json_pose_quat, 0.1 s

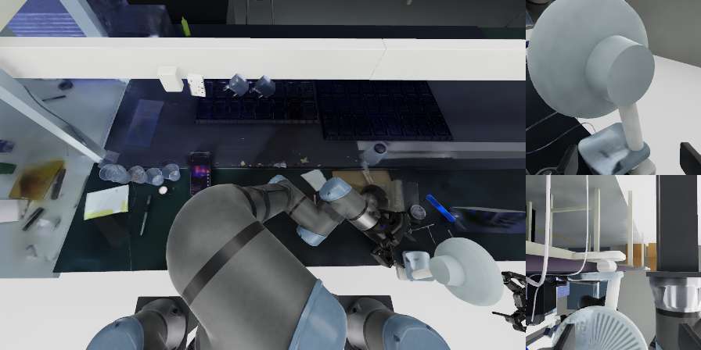R 84 -660 48, 22 96 -19, -97 23 -1, 88. L 195 -420 97, -51 -77 -38, -81 58 -9, 88. Camera 149 13 746, 42 -1 -91, 0 -100 1
{"right": {"position": [0.084, -0.660, 0.048], "rotation": [0.501, -0.481, 0.602, 0.394], "gripper": 0.088}, "left": {"position": [0.195, -0.420, 0.097], "rotation": [0.479, 0.356, -0.750, 0.287], "gripper": 0.088}}

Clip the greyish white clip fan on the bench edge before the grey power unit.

{"right": {"rotation": [0.501, -0.482, 0.602, 0.394]}, "left": {"position": [0.195, -0.419, 0.099], "rotation": [0.481, 0.356, -0.749, 0.285], "gripper": 0.087}}
